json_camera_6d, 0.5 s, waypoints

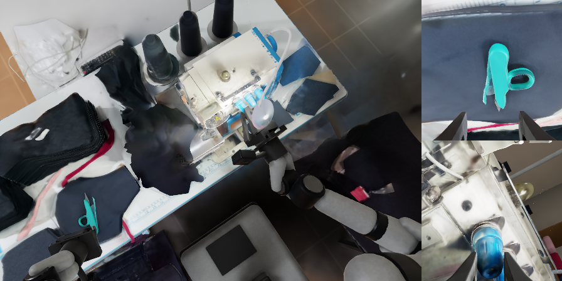R 88 -67 691, -55 -81 18, 40 -45 -80, 17. L -323 240 726, -13 -16 98, -95 31 -7, 35. Camera 842, 0 -22 -98
{"right": {"position": [0.088, -0.067, 0.691], "rotation": [-0.730, 0.365, -0.578, 0.404, -0.452, -0.795], "gripper": 0.017}, "left": {"position": [-0.323, 0.240, 0.726], "rotation": [0.296, 0.935, 0.194, -0.946, 0.315, -0.074], "gripper": 0.035}}

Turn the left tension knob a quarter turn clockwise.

{"right": {"position": [0.086, -0.067, 0.691], "rotation": [-0.562, 0.198, -0.804, 0.615, -0.550, -0.565], "gripper": 0.011}, "left": {"position": [-0.312, 0.232, 0.701], "rotation": [0.381, 0.909, 0.168, -0.912, 0.399, -0.091], "gripper": 0.090}}
